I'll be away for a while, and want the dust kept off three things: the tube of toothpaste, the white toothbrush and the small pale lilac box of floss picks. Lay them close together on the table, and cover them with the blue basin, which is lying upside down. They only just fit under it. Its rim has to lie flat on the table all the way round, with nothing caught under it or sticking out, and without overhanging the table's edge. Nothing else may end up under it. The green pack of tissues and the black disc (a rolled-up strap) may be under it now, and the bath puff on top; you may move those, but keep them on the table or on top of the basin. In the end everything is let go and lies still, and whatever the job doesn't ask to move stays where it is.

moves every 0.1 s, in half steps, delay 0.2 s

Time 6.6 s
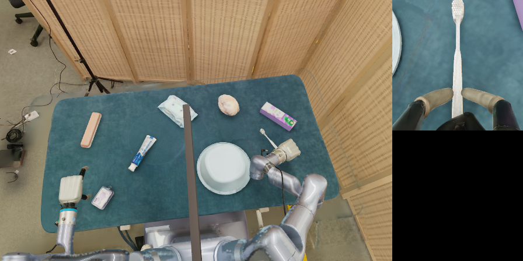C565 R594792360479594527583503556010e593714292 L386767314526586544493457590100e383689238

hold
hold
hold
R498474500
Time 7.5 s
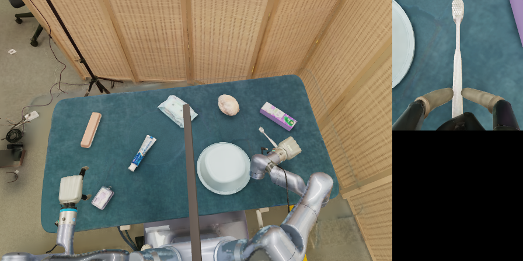C565 R590782358477594526580503560010e595710292 L386767314526586544493457590100e383689238

R431496490500474500500
R429498491500474500500
R425500491500474500500
R425500491500474500500
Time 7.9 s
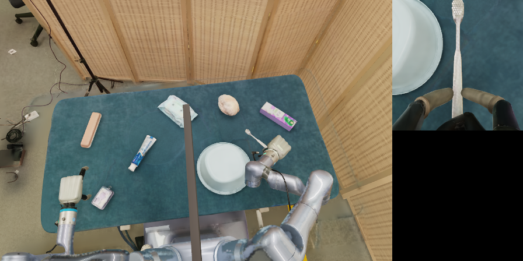C565 R576779357473594522568502573010e594708294 L386767314526586544493457590100e383689238

R450500494500484500500
R450500494500484500500
R437500490500478500500
R421500488500474502500
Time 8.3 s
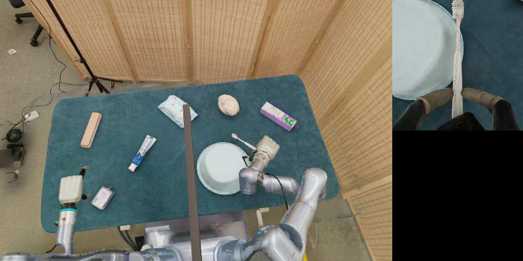C565 R564778355470594518557502582010e592709296 L386767314526586544493457590100e383689238

R450500494500484500500
R450500494500482500500
R437500490500478500500
R419500488500474502500
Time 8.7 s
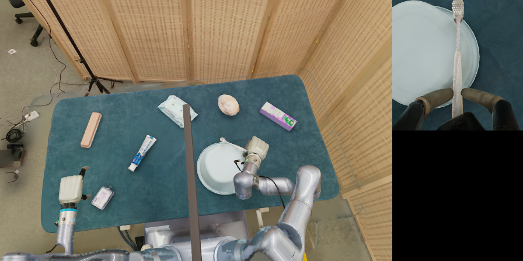C565 R553778353468594513545502589010e588710298 L386767314526586544493457590100e383689238

R449500492500482500500
R449500492500482500500
R437500490500478500500
R419500488500474502500
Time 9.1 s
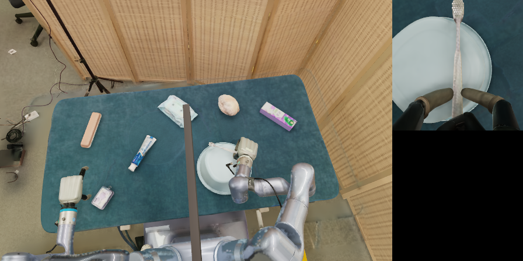C565 R542778351467594509532502595010e585710300 L386767314526586544493457590100e383689238

R449500492500482500500
R449500492500482500500
R437500490500478500500
R421500488500474502500
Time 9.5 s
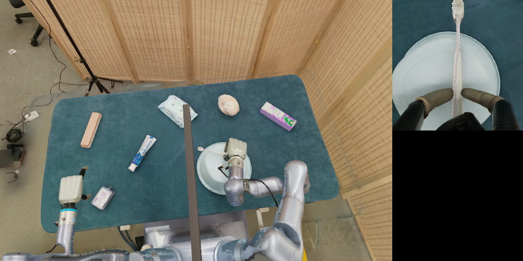C565 R530778350466594504518502598010e580710302 L386767314526586544493457590100e383689238

R452500494500484500500
R454502497500484500506
R442502495500480498500
R425502491500474500500
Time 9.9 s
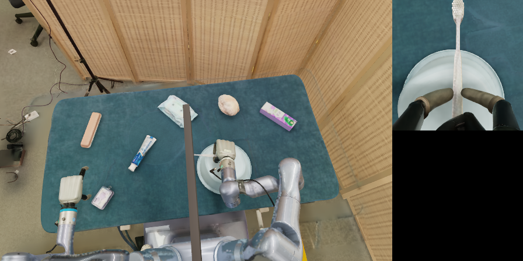C565 R518778347465594499503503600010e576710305 L386767314526586544493457590100e383689238

R452502496500484500500
R456502497500486500500
R442500495502480498500
R425500491500474500500
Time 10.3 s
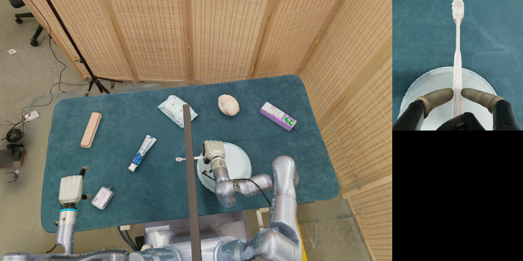C565 R506778346466594493489503599010e572709307 L386767314526586544493457590100e383689238

R452502496500484500500
R454502497500486500500
R440502495500480500500
R425500491500476500500
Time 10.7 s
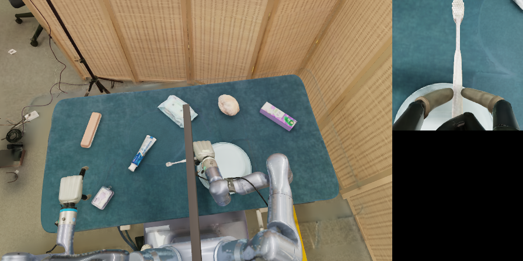C565 R495778344467594489475503597010e567708308 L386767314526586544493457590100e383689238

R454500497500486500500
R452500494500484500490
R442502495502480500495
R425500491500474500495
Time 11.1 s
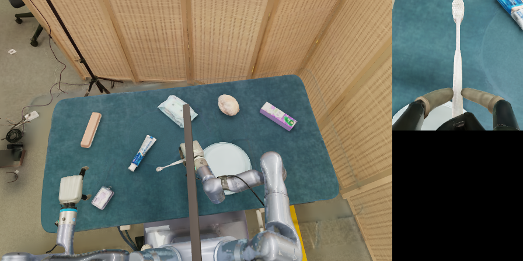C565 R483778342469594484462503593010e561707310 L386767314526586544493457590100e383689238

R452500496500484500495
R452500496500484502495
R440506495500480500495
R429504489500476500495
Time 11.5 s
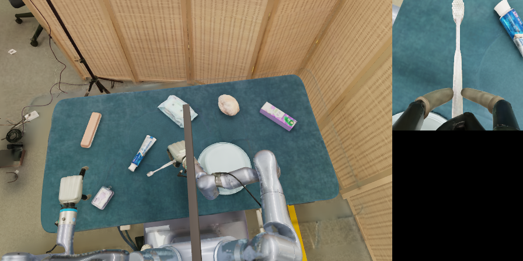C565 R472778340471594480449503586010e556705311 L386767314526586544493457590100e383689238

R435522490500476500495
R442540495500478500495
R462534495500486500495
R478542495
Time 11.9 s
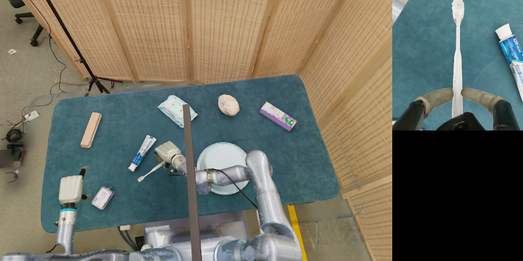C565 R459781339475594476436503577010e550706311 L386767314526586544493457590100e383689238

R488562501
R496556500
R500556502
R501566506
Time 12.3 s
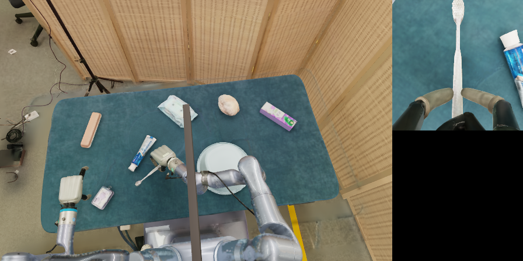C565 R454791338475594475433502574010e546712308 L386767314526586544493457590100e383689238

R502556500
R502538500e483514490
R502532504e483508492
R502528504
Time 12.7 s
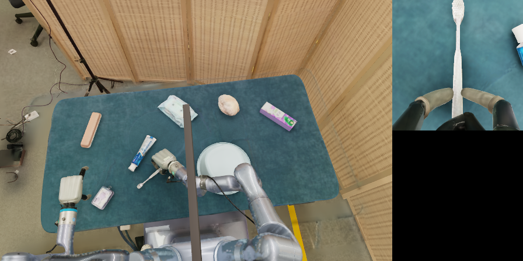C565 R454802338475593474433503574010e543719304 L386767314526586544493457590100e383689238

R500520500
R502514502
R503510504
R503506504500502498523e488490503
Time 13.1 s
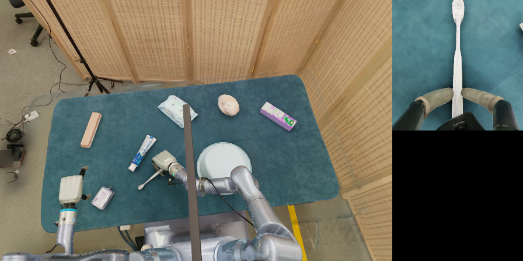C565 R454806337475594475433502574010e541721302 L386767314526586544493457590100e383689238

R503502504500502498523e487486507
R503488508504500498514
R501476506
R498456500
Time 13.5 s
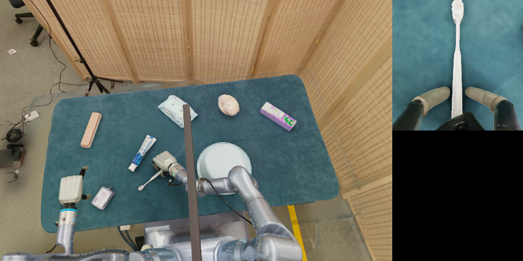C565 R454807338476594475433503574021e540719303 L386767314526586544493457590100e383689238

R498438502
R498428504e502434531
R500428504e501432528
R500458502
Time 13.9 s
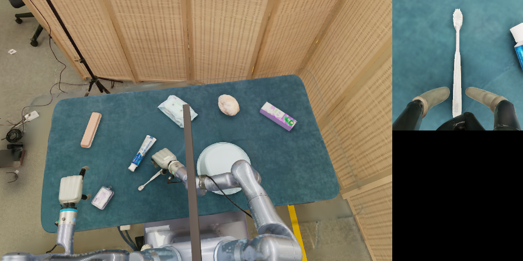C565 R455797338476594475433502574022e542713307 L386767314526586544493457590100e383689238

R500486502
R498500496
hold
hold
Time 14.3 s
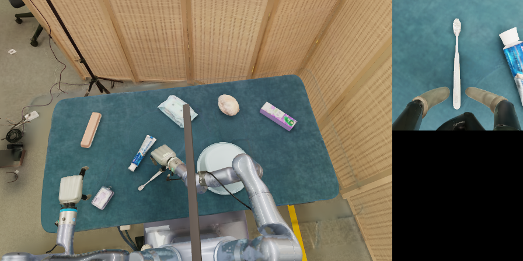C565 R455790338476594476433502575022e542705310 L386767314526586544493457590100e383689238

R504476498 L511508511498492498500
R510454499 L523514523495484493500
R537458508500506504500 L538518533493480487493
R561474509497510506500 L538520535493478487493
R573484513497512506500 L538522535493476487500
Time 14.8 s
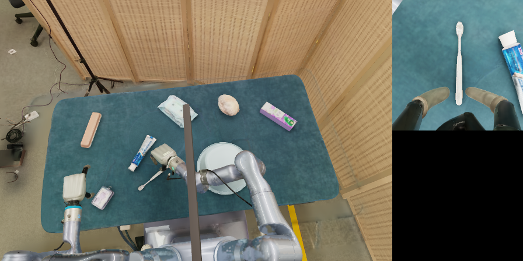C565 R457784338475594475433502574022e545702311 L388769317524587543486459590099e383691240

R571490513497512506496 L538522535493476487500
R573498509497512506500 L538520537493476487500
R575502509497512506500 L538518537493476487500
R575502511497512506500 L538518535493476487491
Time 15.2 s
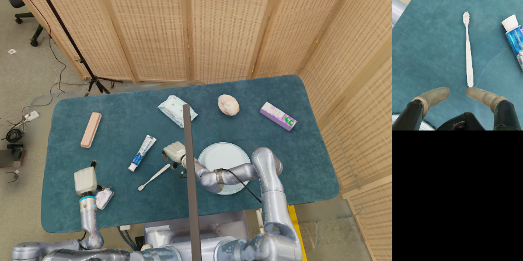C565 R470781339469592475439501579022e558700312 L395773324523588542469465589095e385698245

R575502511497512506500 L538520535493476487491
R573500509497510506500 L538522535493476487500
R574500507497510506500 L538520535493476489500
R576502507497512506500 L534520534493476489500
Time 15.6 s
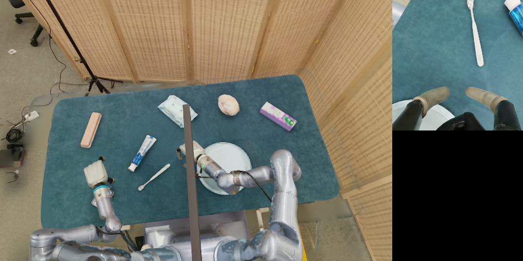C565 R485781341463590476446500584022e573701309 L403778331522588541452473583086e389708255

R576502505497512506500 L534520534493476489500
R574502505497510506494 L534522534493476489491
R574502507497510506494 L536522535493476489491
R574500507499510506500 L534522532493476491500
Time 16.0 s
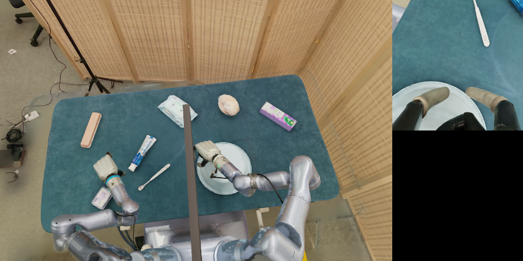C565 R500781342457587478452499588021e586701302 L410782338522589540437481575084e398717265

R572500507499510506500 L534520532493476491500
R574502507497510506500e547488457 L536522535493476489500
R574502507497510506500e543486457 L536522535493478489500
R581504512498512504495 L533522530491478491491
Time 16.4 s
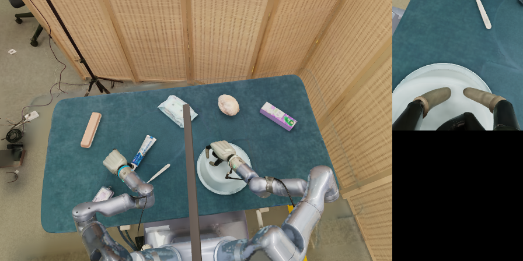C565 R514781343451585479459498591016e598700293 L417786345521589540424489564078e410723276

R583504512498512504495 L531520528491476491491
R581504512500512504500 L531518526493476489500
R581504512500512502500 L531522524495482491500
R583504510498512502500 L527526523495486493500
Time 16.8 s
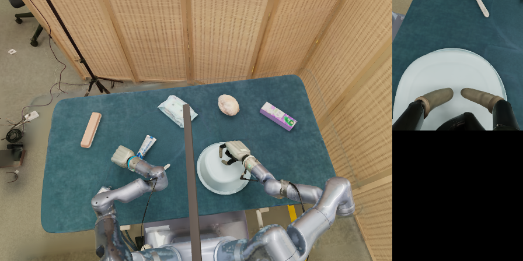C565 R528781344445581481466499594010e606699283 L423790351520590538414498551069e424725284

R583504512498512504500 L527528523495488493500
R583506510498510504500 L516516514497494496500
R582506508498510502500 L508506503e509486511
R576508505498510500500 Le499486510
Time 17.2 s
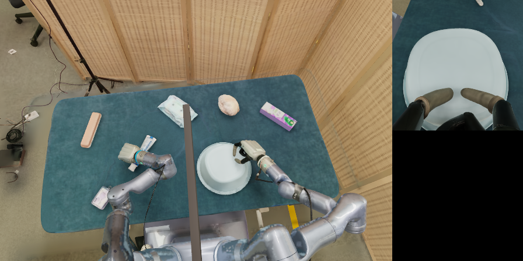C565 R543780346439578484474499597010e612700271 L428795356521591537409503542069e435724289

R552506504500508500500
R544508503500506500492
R542506505498506502492e506464521
R548510504e506450535
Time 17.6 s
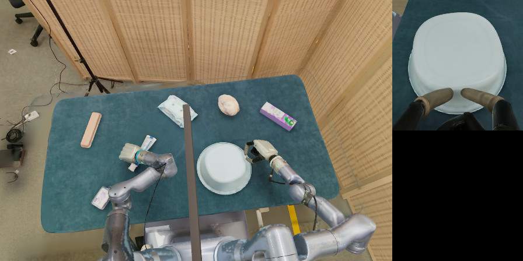C565 R554780347436576487480499598005e614704260 L428795356521591537409504542069e436722291

R540506505503498494500
R530504504
R526504503500502496500 Le501488508
R522502505 Le501486510
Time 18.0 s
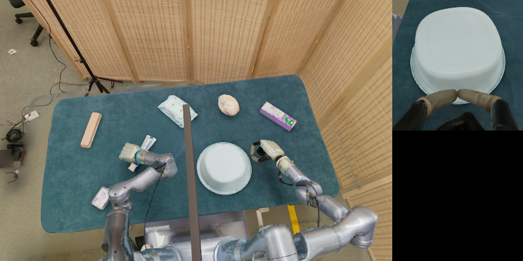C565 R561781348434574488483500598000e614699264 L429795356521591537409504542069e436722291

R522502505500504500500
R524504505
R522502505500504500500
R518502504
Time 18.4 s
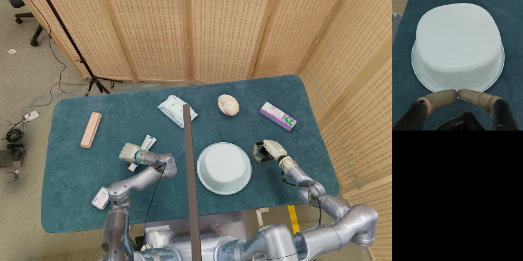C565 R564781348434574489484500599000e614697265 L428795356521591537409504542069e436721292

R514502504
R512502503
R510502503
R510502503
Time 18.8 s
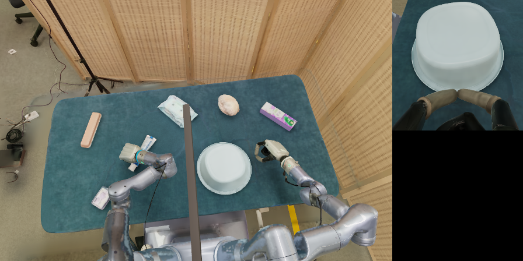C565 R565781348433574489485500599000e614696265 L428795356521591537409504542069e436721292

R508502503
R506502503
hold
hold
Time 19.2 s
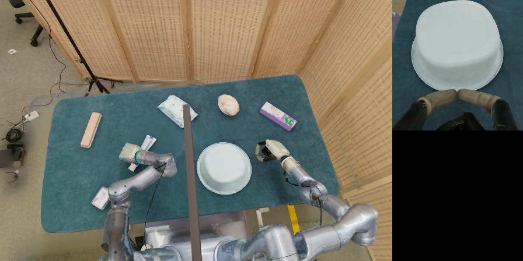C565 R566781348434574490485500599000e614696265 L428795356521591537409504542069e436720292

hold
hold
L500528500
L500556500502498502500
L504544497
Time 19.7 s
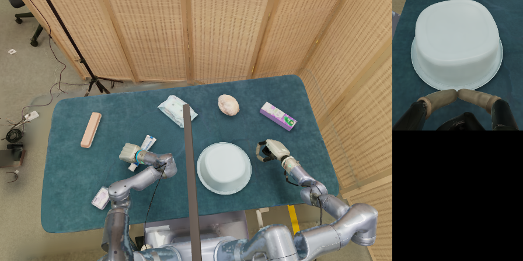C565 R567781348434574490485500599000e614696265 L428796357521591537409504542069e436721292

L504518498
L500508502
L502508500500502500460
L502504498500502500460
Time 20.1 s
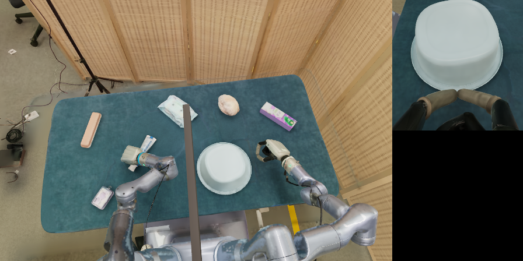C565 R567781348434574490485500599000e614696265 L428803356520590538409503541069e441723290

L500502498500500500476
L500500500500500500490e499492506
L500500500500500500493e499492506
L500498502500500500493
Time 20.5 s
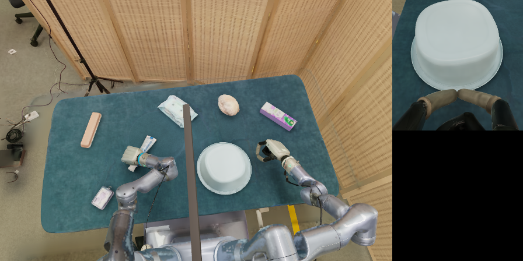C565 R567781348434574490485500599000e614696265 L428804356520590538409503541026e441724290

L502500500500500500493
L500474500
L500450500
L494436501
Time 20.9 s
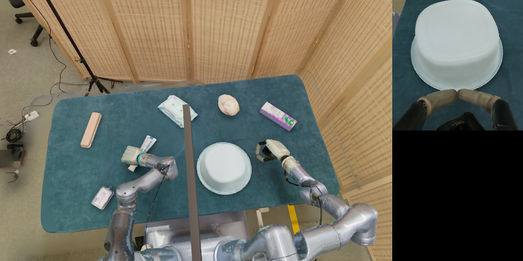C565 R567781348434574490485500599000e614696265 L429803356520590537409503542026e440722291

L496440498
L496466498
L498490498
L501502494
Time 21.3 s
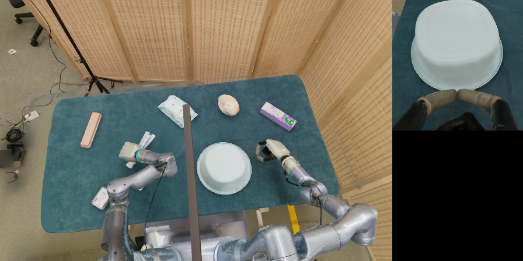C565 R567781348434574490485500599000e614696265 L429791357520590538409503542026e435718293

hold
hold
hold
hold
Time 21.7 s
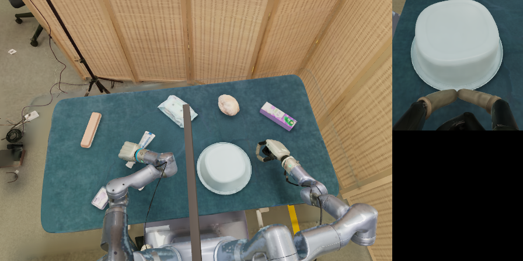C565 R567781348434574490485500599000e614696265 L429791356520590538409503542026e434717293

hold
hold
hold
L508500481500508500490
